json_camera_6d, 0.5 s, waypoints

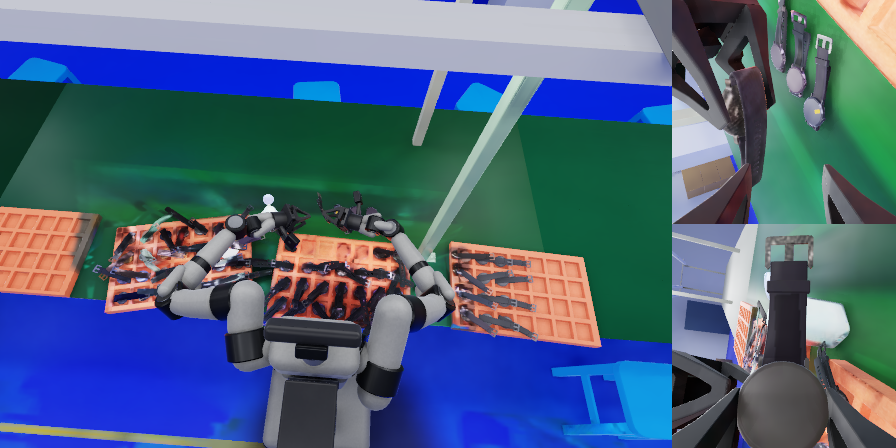R -30 -30 1304, -90 -23 36, 30 28 91, 43. L -109 -17 1286, 78 -5 62, -48 60 64, 37. Camera 1303, 2 -46 -89
{"right": {"position": [-0.030, -0.030, 1.304], "rotation": [0.311, -0.932, 0.185, 0.298, 0.281, 0.912], "gripper": 0.043}, "left": {"position": [-0.109, -0.017, 1.286], "rotation": [0.402, 0.799, -0.446, -0.475, 0.599, 0.644], "gripper": 0.037}}

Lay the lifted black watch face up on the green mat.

{"right": {"position": [-0.043, -0.049, 1.372], "rotation": [0.066, -0.981, -0.183, 0.729, -0.078, 0.681], "gripper": 0.032}, "left": {"position": [-0.154, 0.005, 1.316], "rotation": [0.545, 0.760, -0.355, -0.756, 0.628, 0.184], "gripper": 0.038}}
